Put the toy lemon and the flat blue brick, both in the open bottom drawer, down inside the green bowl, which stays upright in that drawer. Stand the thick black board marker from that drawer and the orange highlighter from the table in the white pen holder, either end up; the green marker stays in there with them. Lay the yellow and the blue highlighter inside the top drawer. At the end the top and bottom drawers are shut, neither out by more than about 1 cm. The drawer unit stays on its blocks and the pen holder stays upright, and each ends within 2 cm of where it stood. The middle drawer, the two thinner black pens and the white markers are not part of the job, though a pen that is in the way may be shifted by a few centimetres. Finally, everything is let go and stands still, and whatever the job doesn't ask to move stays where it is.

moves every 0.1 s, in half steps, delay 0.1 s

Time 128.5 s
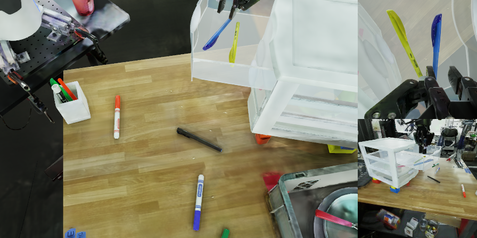C561 R526620386496600504417494556021e413527411

R423448508486474461500
R413476507485470459500
R403492503483468460500
R397498503481466459500
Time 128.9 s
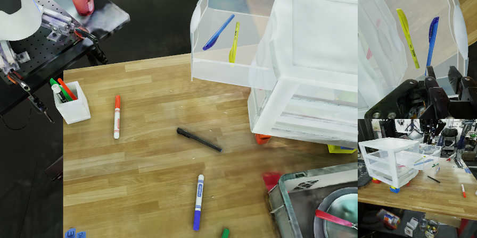C561 R519610386516599499412515546021e396517421

R392514499480468467500
R391528495480472474500
R398536495482474479500
R410550497488478487500
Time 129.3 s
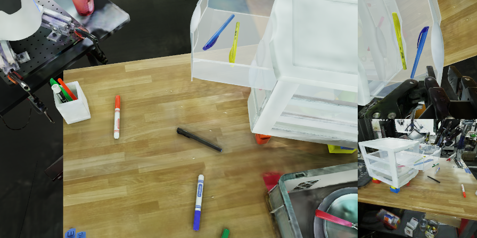C561 R505612386533594494411533531021e380513433

R422558499491480495500
R432564501494482500500
R456548503496486501500
R501540498496488501500
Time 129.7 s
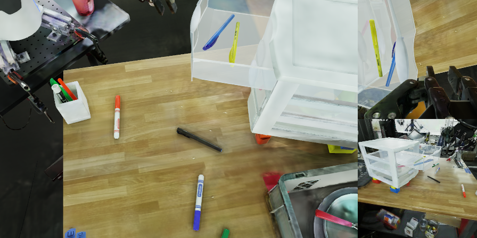C561 R492622384536593492410537523021e373512437

R543532492498490499500
R574522488498492499500
R592518486500492500500
R612512483501492503500
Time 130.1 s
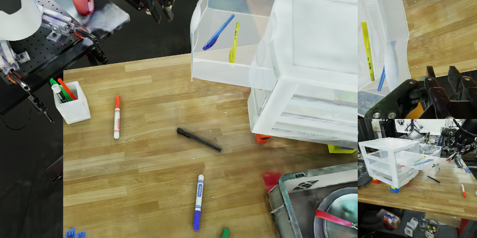C561 R493626383537592491410538519021e377512434

R626508481
R635508480
R637510479
R615512482
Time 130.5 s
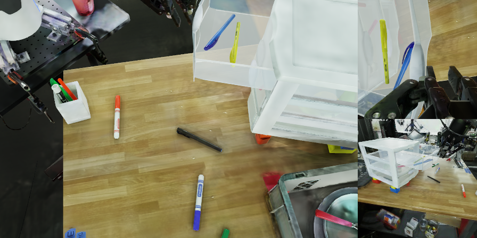C561 R504626381537592491409538517021e385513428

R615512482
R617512482
R603508486
R607508485506500502500
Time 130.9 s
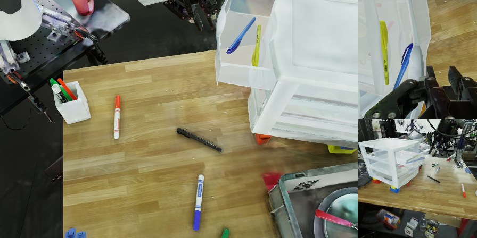C561 R516626378538592491409539517021e394516422

R603508486505500504500
R600508487
R582508489505500504500
R574508490
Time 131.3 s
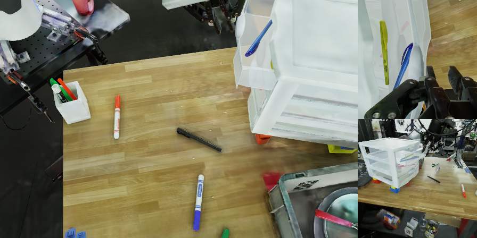C561 R527626376538592491409539517021e401519417

R567508490
R561508490
R558508491
R554508492
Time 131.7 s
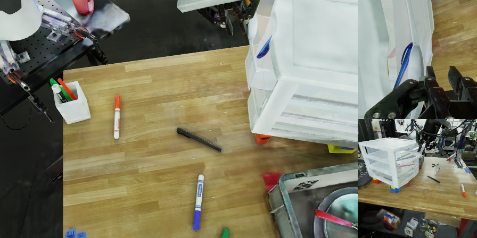C561 R533626375538592492410539518021e405521414

R550508492
R547508494
R545508493
R543508494
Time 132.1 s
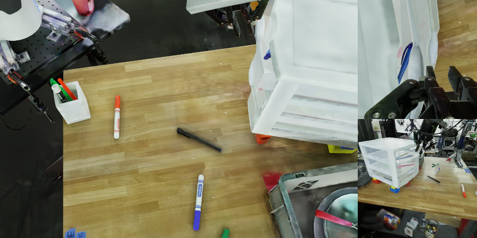C561 R537626374538592492410539518021e408523413

R536508494
R531508496
R527508497
R524506498
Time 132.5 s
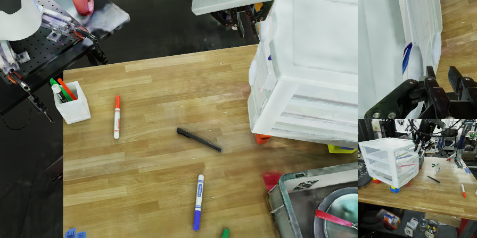C561 R538627374538592492410539518021e409524412

R522506497
R522506497
R522504497
R520500497
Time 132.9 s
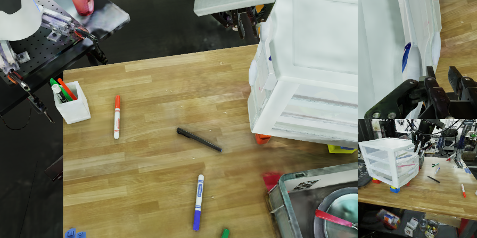C561 R539628374536593493409537518021e410525412

R516496497
R509492499
R503492499
R500492500
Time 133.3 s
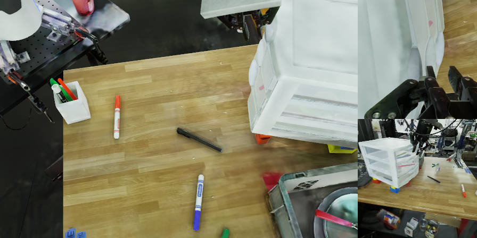C561 R541628374536593493409536518021e412526410

R500492500
R499492502
R499494502
R499494502
R499494502
R499494502
R500494500
R500494500
R500494500
R498494499
R498496499
hold
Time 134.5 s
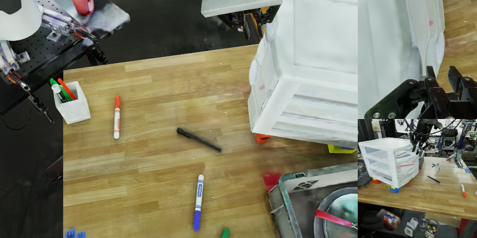C561 R542628374536593493409537518020e412526411

hold
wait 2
R471488504
R445476510
R434476512
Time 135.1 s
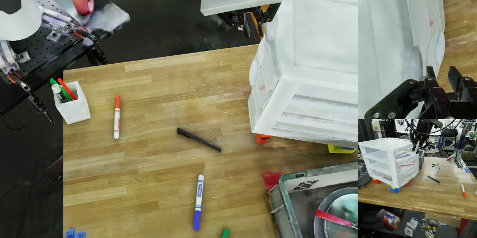C561 R541626373537593493409538518020e411525411

R410468521501498503540
R395462526501498503540
R385454529503496503540
R377446528502496505540
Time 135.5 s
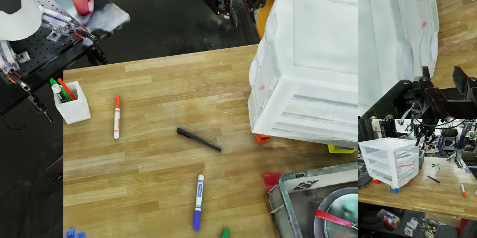C561 R533618375538592491410539519037e402520416

R400466524502496505540
R427488519502496507532
R453510517504496506523
R472526513506494506514
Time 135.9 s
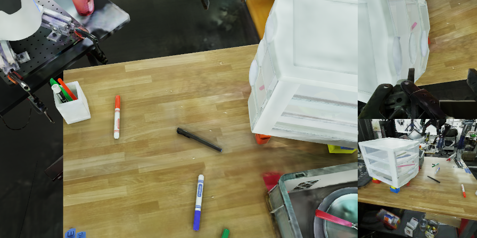C561 R522609377539592490410540519077e392515423

R480530510506494506506
R483528507506494506500
R488520504504496506500
R495512502
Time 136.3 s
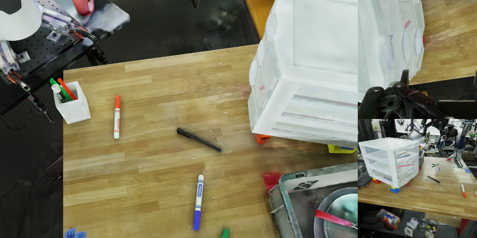C561 R520611378537593492409538518082e391515424

R502504501
R504502501
R504500499
R504500499
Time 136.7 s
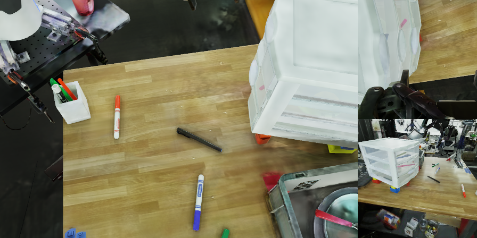C561 R519612378536593493409537517082e391515424

R504498499
R504498499
R504498499
R504498499
R504498499
R504498499
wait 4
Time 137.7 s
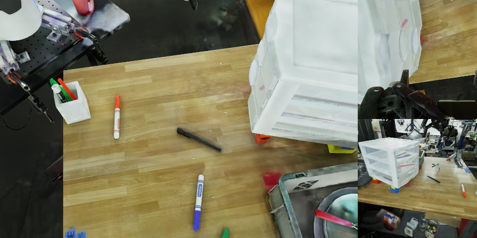C561 R519612378536593493409537517082e391515424

hold
hold
hold
hold
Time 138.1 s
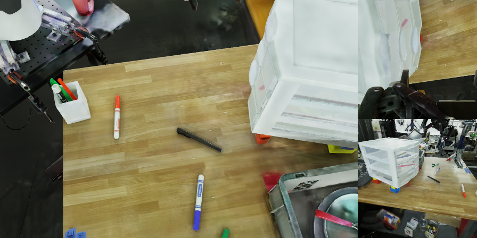C561 R519612378536593493409537518082e391515424

hold
hold
hold
hold
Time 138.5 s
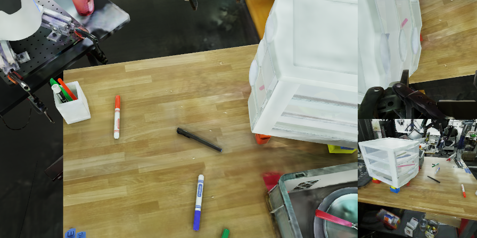C561 R519612378536593493409537517082e391515424

hold
hold
hold
hold
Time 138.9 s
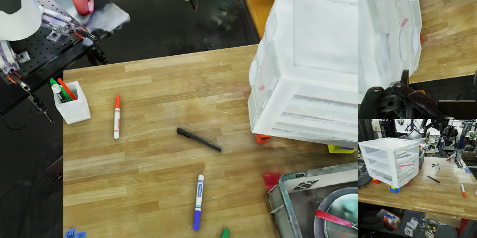C561 R519612378536593493409537517082e391515424

done
